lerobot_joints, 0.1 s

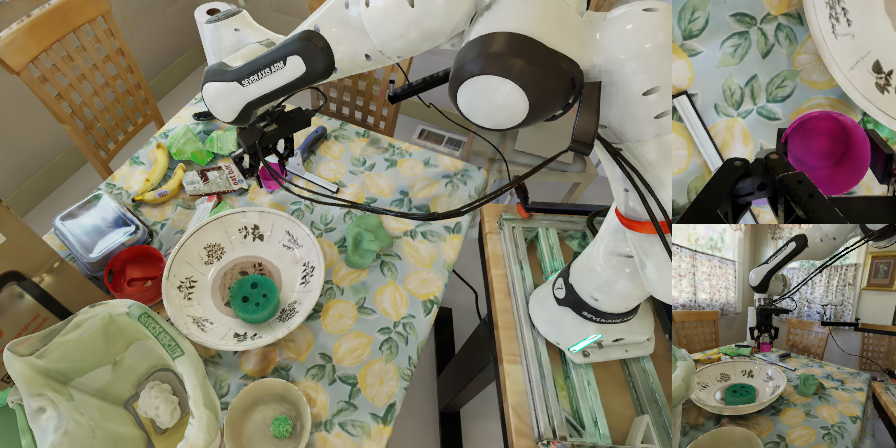R joints -13 41 -14 -87 15 116 20, 614 -247 127, -13 14 -98, 79 61 -2, 58. Camera 423 351 812, 4 -58 -82, -100 -8 0
{"j1.pos": -12.7, "j2.pos": 40.5, "j3.pos": -13.6, "j4.pos": -86.6, "j5.pos": 15.2, "j6.pos": 115.8, "j7.pos": 19.7, "grip.pos": 66}

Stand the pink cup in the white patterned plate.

{"j1.pos": -9.7, "j2.pos": 38.0, "j3.pos": -12.9, "j4.pos": -91.2, "j5.pos": 15.4, "j6.pos": 119.6, "j7.pos": 22.4, "grip.pos": 20}
